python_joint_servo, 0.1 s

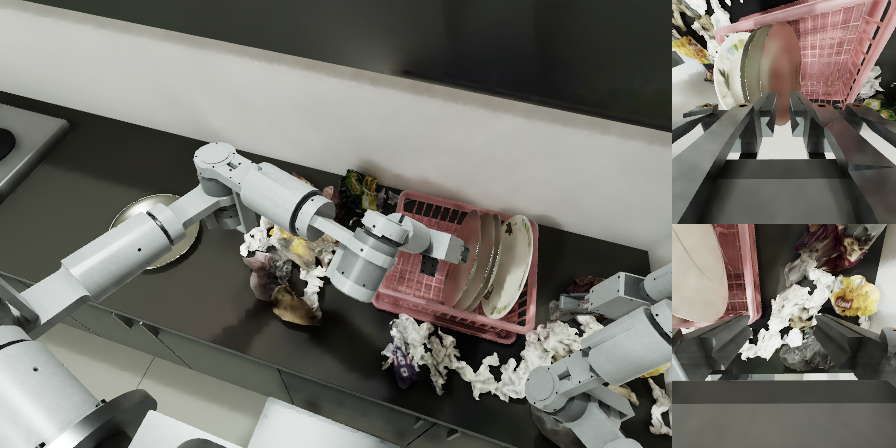R joints 147 -101 -51 -112 -46 139 -42, 446 -372 212, 15 0 -99, 1 -100 0, 67. L joints 3 94 -14 -88 -48 86 77, 472 -90 279, 49 -34 -80, 18 94 -28, 14. Camera 15 -10 981, 53 18 -83, 33 -94 0
right.servo_j([2.565, -1.759, -0.899, -1.946, -0.806, 2.426, -0.725])
right.gripper.move(0.067)
left.servo_j([0.051, 1.641, -0.244, -1.536, -0.846, 1.496, 1.351])
left.gripper.move(0.014)

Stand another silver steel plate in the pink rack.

right.servo_j([2.570, -1.757, -0.901, -1.947, -0.809, 2.429, -0.724])
right.gripper.move(0.068)
left.servo_j([0.017, 1.599, -0.245, -1.597, -0.958, 1.652, 1.389])
left.gripper.move(0.019)
